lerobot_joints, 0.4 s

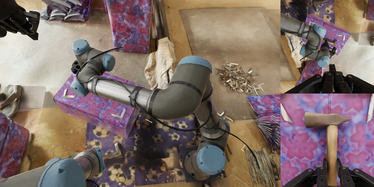R joints -30 -121 -73 -78 93 -4, 455 198 226, -4 1 -100, 90 -44 -4, 24. L joints -76 -74 -52 -126 82 -164, 320 250 734, 31 -4 -95, 6 100 -3, 0. Camera -84 -31 1069, 49 -3 -87, -7 -100 -1
{"right_j1.pos": -30.3, "right_j2.pos": -121.5, "right_j3.pos": -72.6, "right_j4.pos": -77.6, "right_j5.pos": 93.0, "right_j6.pos": -4.1, "right_grip.pos": 28, "left_j1.pos": -76.1, "left_j2.pos": -74.2, "left_j3.pos": -51.8, "left_j4.pos": -126.3, "left_j5.pos": 82.0, "left_j6.pos": -164.3, "left_grip.pos": 0}

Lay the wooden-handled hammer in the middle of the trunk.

{"right_j1.pos": -30.3, "right_j2.pos": -121.7, "right_j3.pos": -72.5, "right_j4.pos": -77.9, "right_j5.pos": 92.8, "right_j6.pos": -4.0, "right_grip.pos": 50, "left_j1.pos": -76.1, "left_j2.pos": -74.2, "left_j3.pos": -51.8, "left_j4.pos": -126.3, "left_j5.pos": 82.0, "left_j6.pos": -164.3, "left_grip.pos": 0}
